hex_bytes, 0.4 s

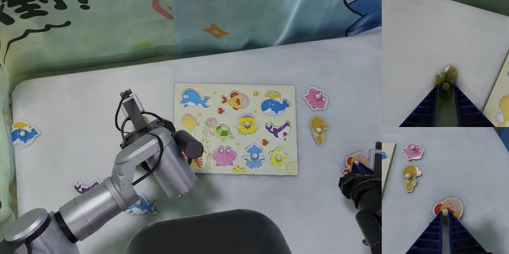R 389 1106 190, 1 73 69, 100 0 -2, 11. L -115 1115 277, -26 84 47, 88 1 48, 26. Camera 1134, 0 97 25, 100 0 0

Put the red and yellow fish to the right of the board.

7B67FA8527FA7F780CBEF7FC7FC802800806801BF1
